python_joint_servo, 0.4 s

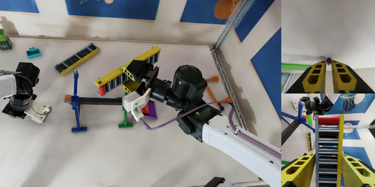R joints 30 74 46 24 -28 -90, 327 -32 278, 53 84 -9, 7 6 100, 54. L joints -4 108 66 -43 -25 103, 346 357 16, 9 43 -90, -97 26 3, 10. Camera -1 -2 699, 53 -14 -84, -8 -99 12
right.servo_j([0.523, 1.296, 0.798, 0.410, -0.486, -1.576])
right.gripper.move(0.054)
left.servo_j([-0.066, 1.889, 1.148, -0.757, -0.442, 1.800])
left.gripper.move(0.010)

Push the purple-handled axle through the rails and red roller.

right.gripper.move(0.042)
left.servo_j([-0.090, 1.757, 1.358, -1.146, -0.308, 1.661])
left.gripper.move(0.000)
